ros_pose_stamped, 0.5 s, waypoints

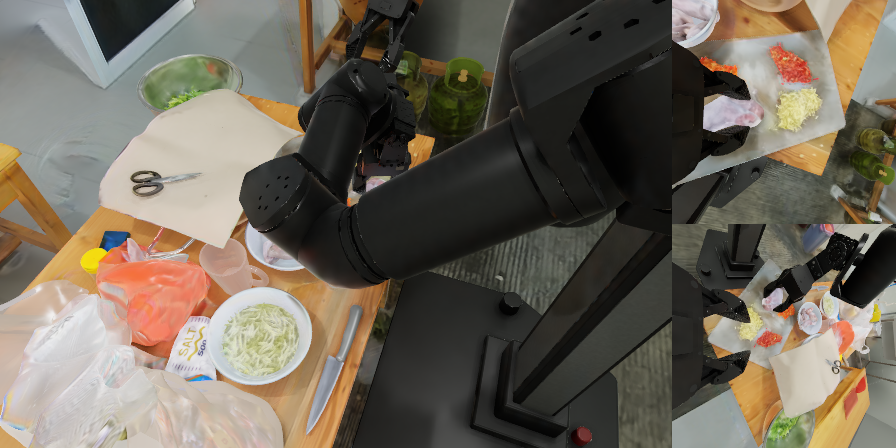R 339 -253 178, 21 58 -79, 94 -34 1, 54. L 253 -99 24, 11 -26 -96, -92 -39 0, 45. Camera 115 524 715, 21 -58 -78, -94 -34 0
right_pose: {position: {x: 0.3389, y: -0.2534, z: 0.1780}, orientation: {x: -0.773, y: -0.544, z: -0.269, w: 0.186}}
right_gripper: {position: 0.0537}
left_pose: {position: {x: 0.2535, y: -0.0987, z: 0.0245}, orientation: {x: 0.824, y: -0.549, z: 0.120, w: 0.078}}
left_gripper: {position: 0.0453}

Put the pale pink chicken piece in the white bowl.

right_pose: {position: {x: 0.3387, y: -0.2540, z: 0.1776}, orientation: {x: -0.773, y: -0.544, z: -0.269, w: 0.185}}
right_gripper: {position: 0.0542}
left_pose: {position: {x: 0.2525, y: -0.1004, z: 0.0241}, orientation: {x: 0.823, y: -0.549, z: 0.117, w: 0.082}}
left_gripper: {position: 0.0599}
